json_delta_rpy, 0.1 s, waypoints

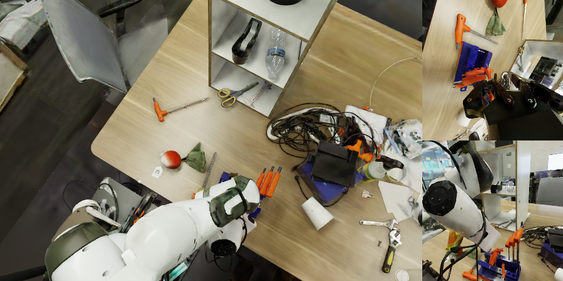R 424 -110 208, 58 20 -79, 66 45 60, 41. Camera 251 -115 1345, 22 13 -97, 54 -84 1

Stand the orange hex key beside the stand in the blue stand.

{"arm": {"position": {"x": -6.9, "y": 61.3, "z": -30.5}, "rotation": {"roll": 16.6, "pitch": 14.8, "yaw": -40.8}, "grip": 0.49}}
